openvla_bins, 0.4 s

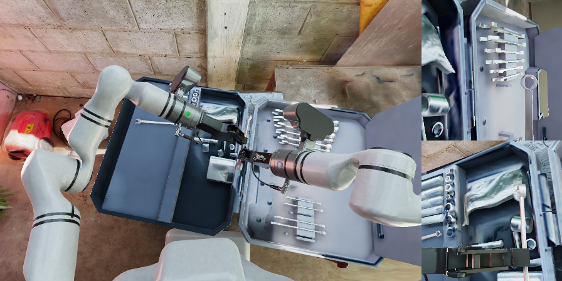R 81 41 586, -43 -2 90, 84 36 41, 3. L 83 0 602, 83 36 43, 51 -16 -85, 9. Camera 705, 1 -33 -94

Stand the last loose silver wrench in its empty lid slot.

131 130 127 126 130 130 0 122 126 125 128 128 128 96
